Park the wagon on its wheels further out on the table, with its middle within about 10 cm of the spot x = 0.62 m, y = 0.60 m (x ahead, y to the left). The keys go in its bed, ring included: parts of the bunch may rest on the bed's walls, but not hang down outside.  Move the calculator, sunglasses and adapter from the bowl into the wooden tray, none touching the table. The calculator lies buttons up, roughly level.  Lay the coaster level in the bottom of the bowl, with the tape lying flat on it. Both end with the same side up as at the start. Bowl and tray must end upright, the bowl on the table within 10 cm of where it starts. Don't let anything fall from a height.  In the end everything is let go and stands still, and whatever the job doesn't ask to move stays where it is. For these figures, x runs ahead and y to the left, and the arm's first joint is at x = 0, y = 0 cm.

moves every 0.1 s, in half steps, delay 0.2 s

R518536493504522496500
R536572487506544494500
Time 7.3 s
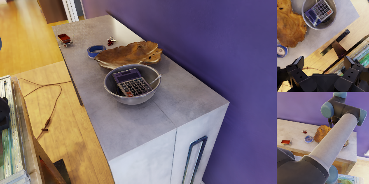C540 R455524379498600500481500402085

R555608480508564492500
R565632476510578490500
R569644474512586490500
R571650473514588489500
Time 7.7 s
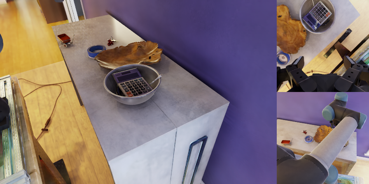C540 R458528378500600502471502404085

R571654473514590489500
R571654473514590489500
R571652477514584489500
R569650482514576489500
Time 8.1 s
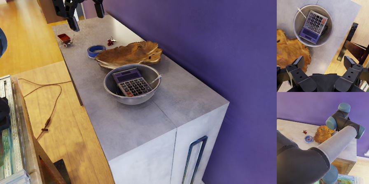C540 R469547375508600506436510424085

R566646496513558486500
R566640508513542486500
R563634522513526484500
R561632530513516482500
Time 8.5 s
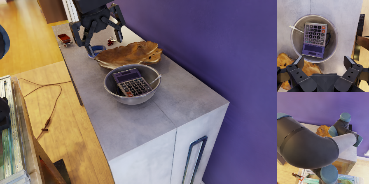C540 R478565373516598508416518449085

R543600528509508486500
R525568521506504490500
R512540512
R502522508
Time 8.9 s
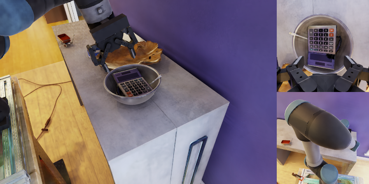C540 R486579375524597511414526457085

R498514504
R494510504
R494506502
R494504502
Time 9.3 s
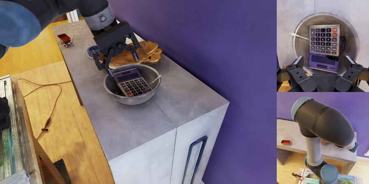C540 R488582376526596512414528458085

R496502500
hold
hold
hold
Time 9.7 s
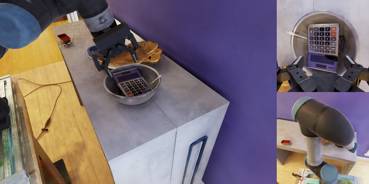C540 R487583377525596512414528458085

hold
R503518486504500502482
R505538472508500504482
R505560462512500504470
R506574458514500505470
R505576466510500502482
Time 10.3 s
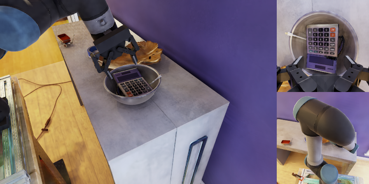C540 R487585375524596513413528458078

R503574476508500502488
R503562486
R502552494
R500536496
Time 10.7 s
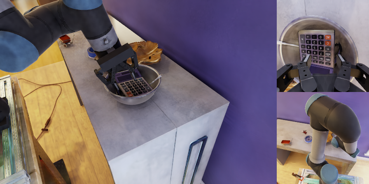C540 R488594371523596518413528459055

R500522498
R500512498
R500506498
R500504498
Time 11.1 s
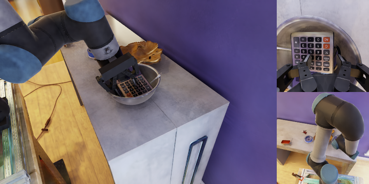C540 R488599371522596519413528460055

R500504498
R498504498
R498504498
R498504498
R498504498500500500460
R498504498500500500460
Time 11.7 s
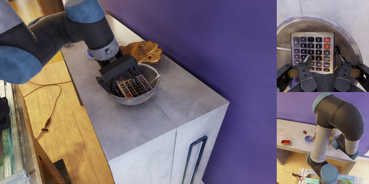C540 R488599371523596519413529460055

R498504498500500500460
hold
R498504500500500500461
R496498498498500502466
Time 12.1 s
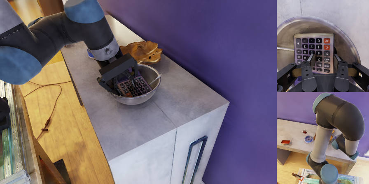C540 R488599371523595519413529460039

R496500498498500502466
R496500498498500500466
hold
hold
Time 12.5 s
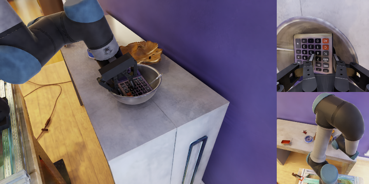C540 R488599371523595519413529460037

hold
hold
hold
hold
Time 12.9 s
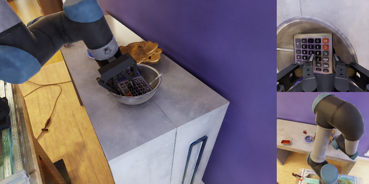C540 R487599371523596518413529459037

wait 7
R500490500
R500482500
R500452500
R502426500
R504396500
R504374500
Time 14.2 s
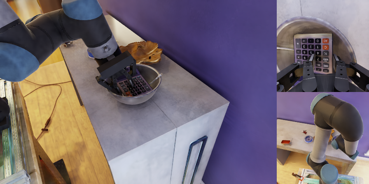C540 R487597371523596518413528459036

R504396500
R504424500
R504454500
R504474500
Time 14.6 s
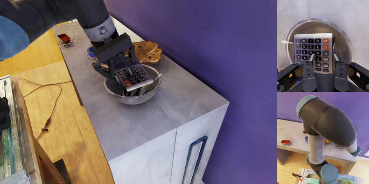C540 R487584371523596518413528459036

R504488500
R504498500
R504504500
R502508500
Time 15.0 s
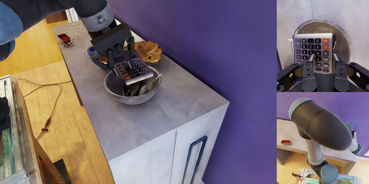C540 R487579371523596518413529459036

R502508500
R500508500
R500506500
R498504500
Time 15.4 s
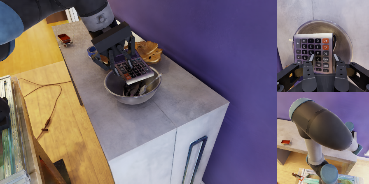C540 R488579371523596518413529459036

R496504500
R496502500
hold
hold
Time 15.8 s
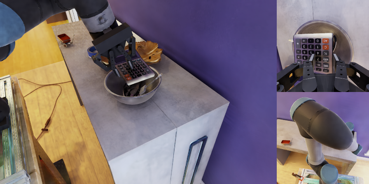C540 R488580371523596518413529459036

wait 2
R499498520500484500490
R501498538498468496490
R502498558496454494490
R503498570494444492490
R503498576494438492490
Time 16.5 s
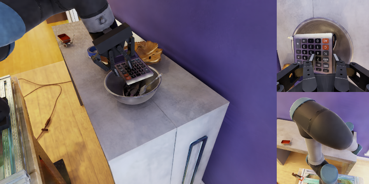C540 R487580372522596519414529457036

R505498580492436492490
R505498582492436492490
R505498584492434492490
R503498584494434492490
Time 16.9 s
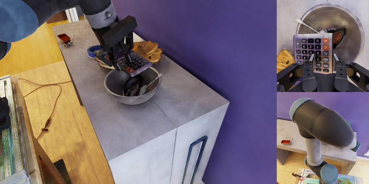C540 R487580381520595522430530435036

R503498584494434492490
R503498584494434492490
R503498582494434492490
R505500582492434492490
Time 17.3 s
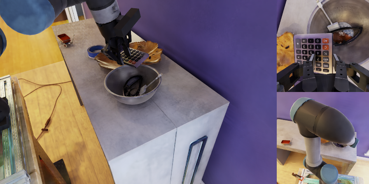C540 R487580391517596524451529418036

R505500584492434492490
R505500584492434492490
R503500584494434492490
R503500582494434492490
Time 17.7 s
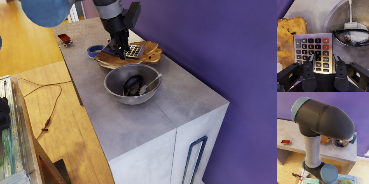C540 R487580401513596526477528407036

R503498582494434492490
R503498582494434490490
R503500584494434490490
R503508578494438492490
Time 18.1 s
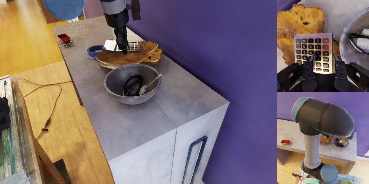C540 R487580410509596526504526403036

R503516572494444492490
R504536558494454494490
R502554546496464496490
R503576532496476496490
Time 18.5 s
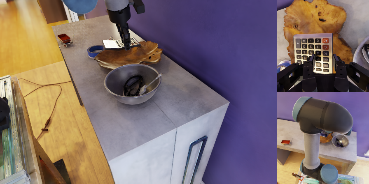C540 R487581419506596526530523407036

R503594520498484498490
R504592512498492498490
R504588508
R502572504
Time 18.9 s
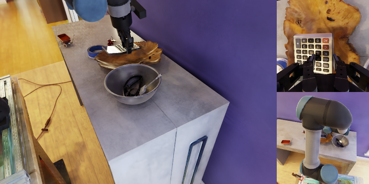C540 R487589424504597525541521411036

R500558504
R500540502
R500526502
R500514502
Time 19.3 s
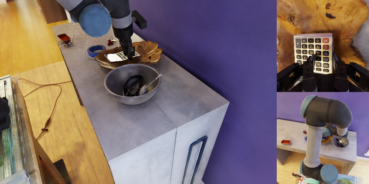C540 R488598424504597525542521412036

R500508500
R500506500
hold
hold
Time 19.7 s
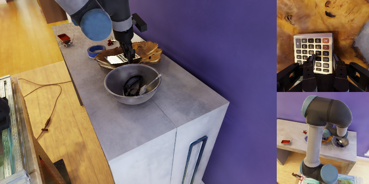C540 R488600424504597525542521412036

hold
hold
R500498500500500500514
R500498500500500500513
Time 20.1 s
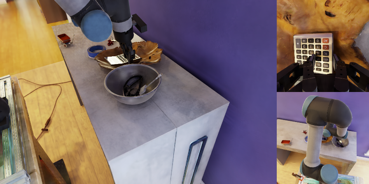C540 R488601424504597525542521412036

R500498500500500500513
R500498500500500500513
R500498500500500500512
hold
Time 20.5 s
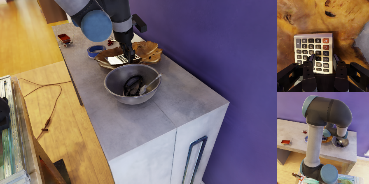C540 R488601424504597525542521412044

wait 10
R502466494
R506432488
R509404478500496500500
R511386468500494500500
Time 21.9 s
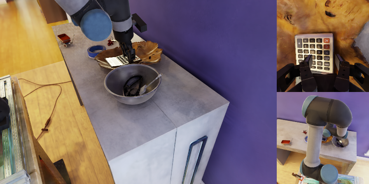C540 R488599424504597525542521412050

R508396438494478498500
R505412412490464498500
R501440374482444495492
R498464346476428495492
